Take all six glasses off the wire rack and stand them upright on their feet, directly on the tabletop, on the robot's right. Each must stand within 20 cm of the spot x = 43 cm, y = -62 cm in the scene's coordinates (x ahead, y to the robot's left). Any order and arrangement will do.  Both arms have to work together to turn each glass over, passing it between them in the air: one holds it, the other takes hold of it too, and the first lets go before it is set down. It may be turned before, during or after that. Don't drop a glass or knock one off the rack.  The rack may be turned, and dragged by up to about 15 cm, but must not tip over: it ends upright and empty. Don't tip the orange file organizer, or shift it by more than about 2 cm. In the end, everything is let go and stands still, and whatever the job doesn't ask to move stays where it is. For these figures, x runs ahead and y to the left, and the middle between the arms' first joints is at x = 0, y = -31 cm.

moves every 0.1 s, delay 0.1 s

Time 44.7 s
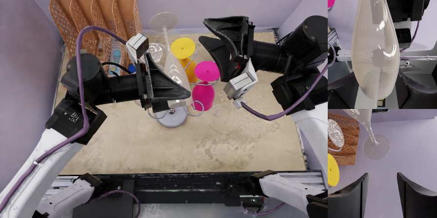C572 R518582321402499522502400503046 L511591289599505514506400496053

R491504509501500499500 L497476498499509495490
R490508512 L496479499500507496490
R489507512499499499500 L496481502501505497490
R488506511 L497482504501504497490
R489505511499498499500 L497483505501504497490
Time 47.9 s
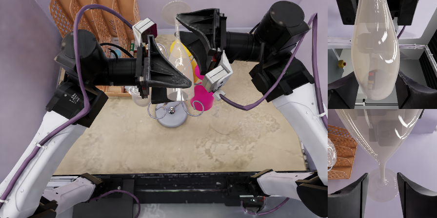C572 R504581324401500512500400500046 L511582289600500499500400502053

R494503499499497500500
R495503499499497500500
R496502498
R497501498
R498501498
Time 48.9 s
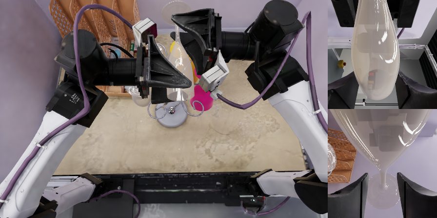C572 R502582323400500508500400500046 L511582289600500499500400502053

hold
hold
hold
R500500500499500500460
R500500500499501500460
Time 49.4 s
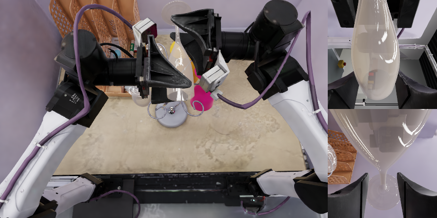C572 R502582323400500508500400501040 L511582289600500499500400502053

R500500500500500499467
R500500500500500499492
R500500500500501500492
R500501500500501500492
hold
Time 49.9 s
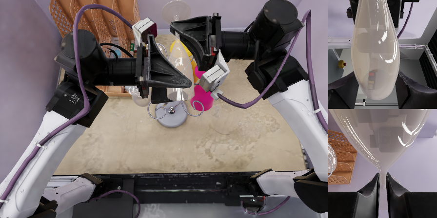C572 R502582323400500508500400501009 L511582289600500499500400502053

L500501500499500501537
L500501500499500501537
L499501500499500501535
hold
R502501501
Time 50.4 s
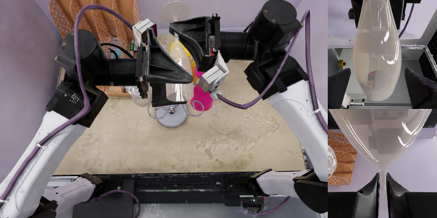C572 R501582323400500507500400501009 L511583289600500499501400503089

R502501501
hold
R511499499 L490498500502497499500
R521498498 L480498500503494499500
R535499498499501500492 L466499499504489499500
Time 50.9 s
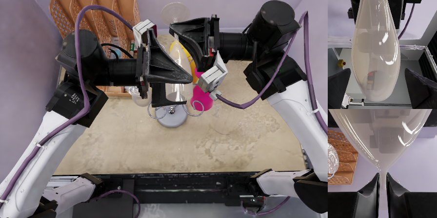C572 R502583323400501508500400502009 L510583289600501500501400503089

R546497498499501501492 L456501495506486499500
R539495496 L464503494505488499500
R534503498495500502492 L472508495507490500500
R530511501492501502493 L480515498509492502500
R532519506488503502492 L482522503510492503500
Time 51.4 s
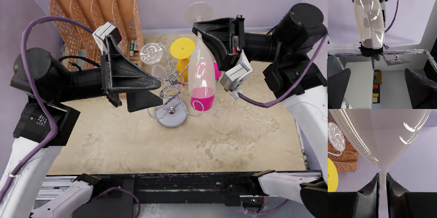C572 R516585325401500513500400507009 L496581287599498515499400494089

R536520511487505503493 L482522502514491504500
R536519512487506504493 L483521500516492505500
R532517510488505504493 L485519499516492505500
R532516510487505504493 L485520499516492506500
R532516511487505505493 L484523500516492506500
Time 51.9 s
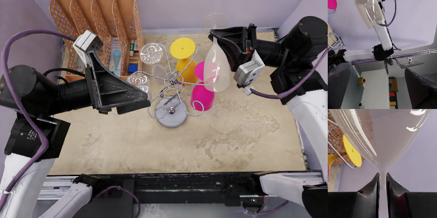C572 R529597332403501523505403525009 L489586285597499524505403476089

R531516510488505505493 L485524502515492506500
R532519512487506505493 L485524502515491507500
R533520513487506505493 L485524501515491507500
R532520513487506505492 L485523502514492507500
R533524515486506506492 L485525503514492507500
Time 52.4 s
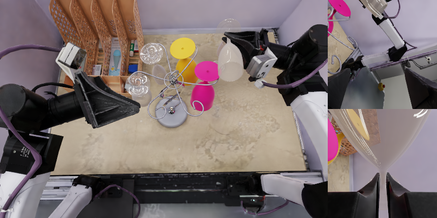C572 R541604337406501533513409540009 L484591283595500533514411458089

R533527517485506506493 L486525504514492508500
R532529518485506506492 L487526504513492508500
R534531519484506507492 L487526504514492508500
R535531518484506507492 L487527505515492508500
R534529517485506508493 L488528506514492508500
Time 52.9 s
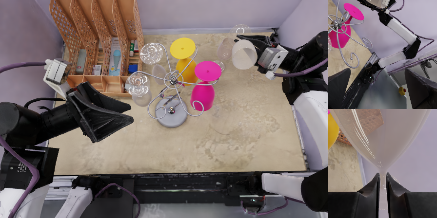C572 R553613343410501543525419553009 L478597282591500541526422443089

R535529517485506508493 L488528508514492508500
R534530517485506508492 L489527509515492509500
R532528516486506508493 L489527510515492509500
R532531517486506509493 L490527512516492509500
R532533517486507509493 L490528513517492509500
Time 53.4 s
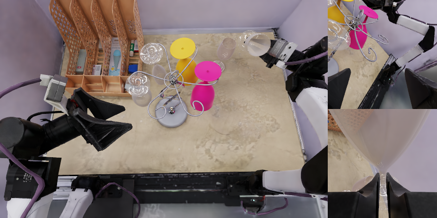C572 R566624350415501552538432563009 L475605282588501548538436433089

R531531517486507509493 L490527514517493509500
R531533519486507509493 L490527515518493509500
R530534520486508510493 L491527517519493510500
R528533520487508509493 L492527517517493509500
R527533522488509509493 L492528518517492510500
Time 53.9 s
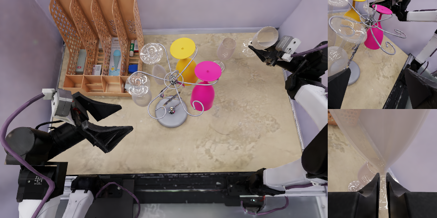C572 R576636356419502559550450570009 L472615285584501554548455425089

R526532523488509509493 L492528519518492510500
R524529524490509509493 L493527518518493510500
R522531526490509509493 L493529519518493509500
R521530528490509509493 L494529519519494509500
R519527528491509508493 L494528517519494509500
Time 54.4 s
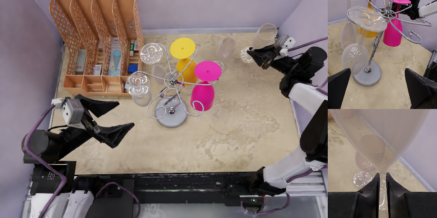C572 R582652362425505566562470573009 L469626290579500561559474423089

R515529529491509508493 L495526516520494509500
R512531529491508507493 L495525515520494509500
R508533530491508507493 L495527515520494509500
R506533528491507507493 L495527514519494508500
R501530524493506506493 L496524513517495507500
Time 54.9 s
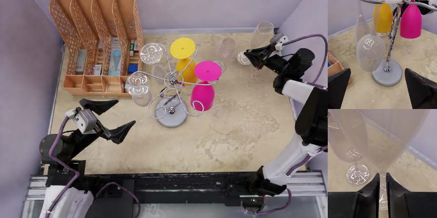C572 R587667371432510573572489568009 L467637295575497566566496425089

R498524520495504505493 L497518510516496506500
R498517518498503503493 L498511508515496505500
R499509516500502502493 L499506505513497504500
R500506514 L501504504510498502500
R500505512 L502503504507499501500
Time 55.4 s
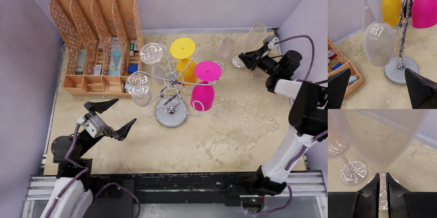C572 R586679376436514576576502564009 L465645299573493568569511428089

R500505510503500500493 L504505504504500501500
R499505509503499499493 L504507503
R499504509503499499493 L504506502
R499503509504499499493 L504506502502500500500
R499503509504499499493 L504506502
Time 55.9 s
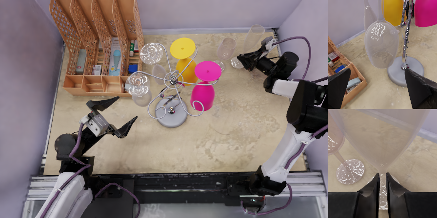C572 R586683377437515576577504563009 L466646301573493568568515429089

R499502508504499499493 L503506501
R499499508505499499493 L502505499
R499495508505499499493 L502504498
R499494508505498499493 L502504497
R499494507505498499493 L502505497
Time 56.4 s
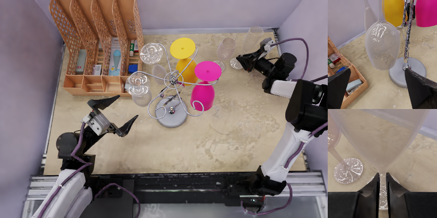C572 R586685377437515577578504563009 L467646302573492568568517429089

R499495507505498499493 L502506497
R499496505504498499493 L501505497
R498498502 L501503499
R498498500
R498499499
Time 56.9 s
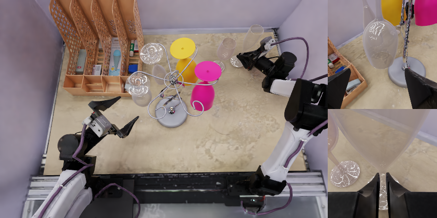C572 R586684379437512577577501563009 L467647301573491568568517429089

hold
hold
hold
hold
hold
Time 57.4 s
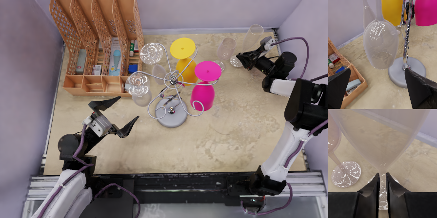C572 R586683379436512576577501564009 L467647301573491568568517429089

R500503500 L506500504498502501500
R500505500 L512499508498503502500
R500507500 L519497515497504502500
R500508500 L522491521498504503500
R501505501 L514489519500502502500
R501504501 L512489518501502502500
R501502501 L511489515501502502500
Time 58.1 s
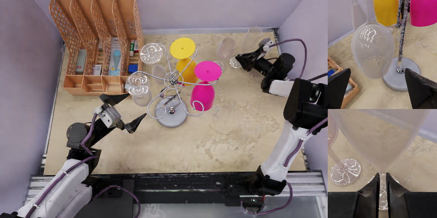C572 R586686379436512576577502564009 L474649305577497564564512424089

R500502501 L514489516501503502500
R500502500 L511489513502502502500
R500503500 L508491511502502502500
R500503500 L507492510
R500504500 L508491511502502502500
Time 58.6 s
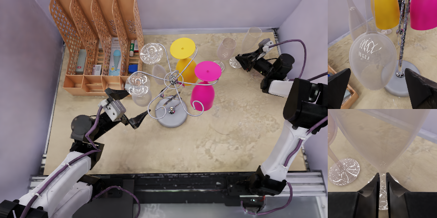C572 R586686379436512576577501564009 L478649309579499561561511422089

R501504500 L509491511502502501500
R501504500 L506491509
R500505499 L506491509
R500505499 L506490508503502501500
R500505499 L506488508503501501500
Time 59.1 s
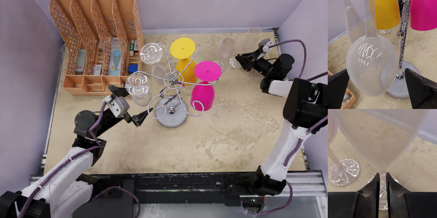C572 R586686379436511576576500565009 L480650311580501560560510420089

R500505499 L504488507504501501500
R500505499 L503489505503501501500
R500505499 L501490505503501501500
R500505499 L501490505503501501500
R500505499 L501490505503501501500
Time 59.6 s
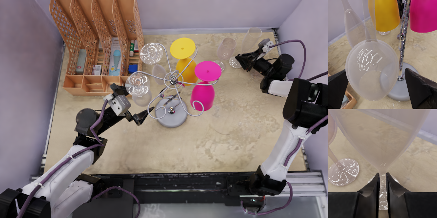C572 R586686379436511576576500565009 L481649311580501559559510420089

R500505499 L501492504503500501500
R500505499 L500497502
R501504499
R501504499
R500504499
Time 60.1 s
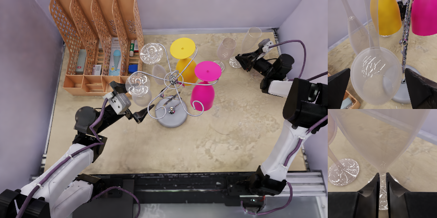C572 R586686379436511576576500565009 L482647313580500559559513420089

R500504499
R500504499
R500504499
R500504499
R500504499
R500504499
R500504499
R500504499
R500503499
R500503499
R500503499
R500503499
R500503499
R500503499
R500503499499500500539 L500500500500500500460
R500503499499500500539 L500500500500500500460
R500501499499500500533 L500499500500500500460
R501487502504500499500 L500500500500500500460
